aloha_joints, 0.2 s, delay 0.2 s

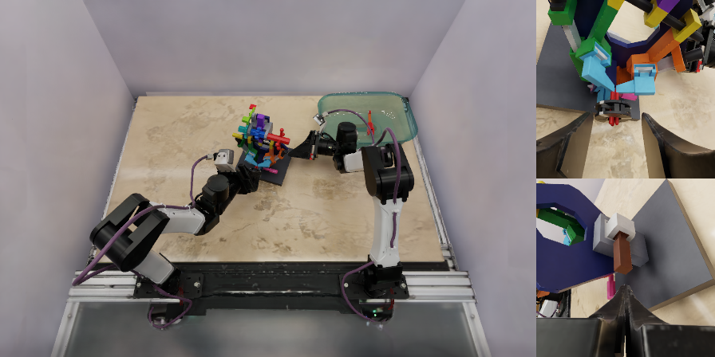R joints 8 129 68 44 -65 39, 439 -73 71, 26 96 -13, 52 -25 -82, 0. L joints -38 89 25 52 -12 -32, 333 65 107, 88 -43 -22, -28 -82 49, 50. Camera -155 12 954, 48 0 -87, 0 -100 0
[-0.661, 1.549, 0.439, 0.899, -0.201, -0.562, 0.59, 0.146, 2.251, 1.180, 0.767, -1.136, 0.674, 0.00]

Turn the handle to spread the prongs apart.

[-0.678, 1.521, 0.395, 0.896, -0.222, -0.567, 0.58, 0.146, 2.251, 1.180, 0.767, -1.136, 0.674, 0.00]
